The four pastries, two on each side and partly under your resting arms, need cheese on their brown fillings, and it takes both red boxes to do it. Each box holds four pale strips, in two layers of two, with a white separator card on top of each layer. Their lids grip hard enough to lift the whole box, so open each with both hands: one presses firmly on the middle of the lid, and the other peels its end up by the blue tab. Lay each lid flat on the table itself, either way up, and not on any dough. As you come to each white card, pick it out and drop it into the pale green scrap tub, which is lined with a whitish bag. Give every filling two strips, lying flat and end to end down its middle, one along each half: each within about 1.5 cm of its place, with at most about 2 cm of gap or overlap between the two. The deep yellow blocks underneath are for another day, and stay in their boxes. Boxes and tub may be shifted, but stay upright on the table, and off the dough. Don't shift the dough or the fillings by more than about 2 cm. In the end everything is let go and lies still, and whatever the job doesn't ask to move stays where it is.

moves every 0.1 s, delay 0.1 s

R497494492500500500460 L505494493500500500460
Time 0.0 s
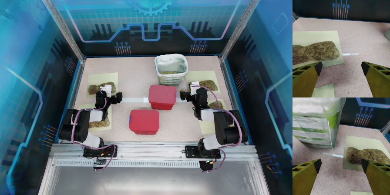C562 R559725383490544589599493515093 L429730384514549586599491489093

R494488484500500500460 L511489487500500500460
R490478470500500500460 L517481479498500500460
R485468462501500500460 L519476475495499500474
R484470458497497497460 L518478471491498500484
R486478457491494493474 L516482469487496500500
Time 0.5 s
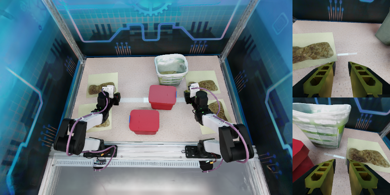C562 R554715375487540591598492518018 L436723378518549585598490485030

R485487454485489489491 L517480469485496500500
R481485453483485486500 L517477467484495501500
R466479450484479483500 L517477462483495501500
R455478445485474481500 L516478457482494502500
R443488445485470481500 L515480450481494502500
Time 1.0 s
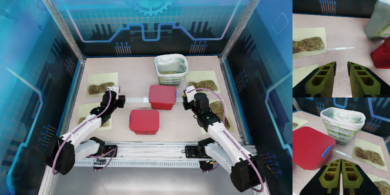C562 R542704359474551582591484539000 L448713366520561577598487484028

R441495448487469481500 L513480446481493503500
R439501454490469482500 L511481439480493503500
R437501459494469484500 L508481435479492504500
R434500462498468488500 L503485437483491504500
R431495464501467492500 L499489441486490504500
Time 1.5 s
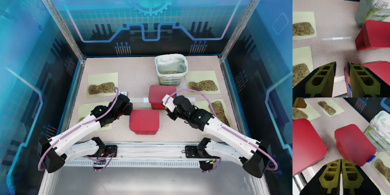C562 R516702341454568558562478575000 L460705347523575562597484484028

R434491470503469497500 L493499454491490505500
R437490473504470501500 L491502466495489505500
R446489479504476505500 L488503482499490505500
R452486483505480507500 L489502492501491504500
R462483490505487509500 L489498499502492502500
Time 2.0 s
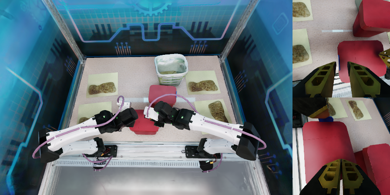C562 R492708327444575535524475594000 L464704327519584551598484489028

R470483494504491509500 L491497501502494502500
R478482498503495508500 L491497502502496503500
R482483499503496507500 L492498502502497504500
R485483499503497507500 L492498502502498504500
R485482500503497507500 L492497502502498504500
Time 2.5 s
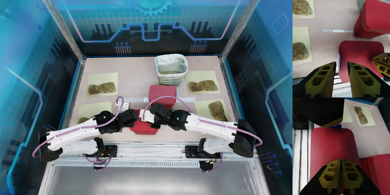C562 R487708325441574532518474595000 L463704327517584552598484493028

R486482500502497506500 L493497501502499503500
R487483500502497506500 L496496501
R489485500502498505500 L499496501
R493491499501498504500 L500496501
R496495499 L501498500
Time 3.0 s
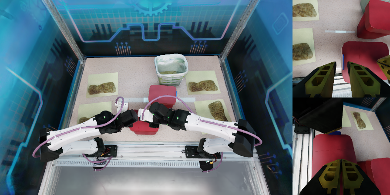C562 R484705326437571532517473595000 L461704327514583554599487494028

R499498500
hold
hold
hold
hold
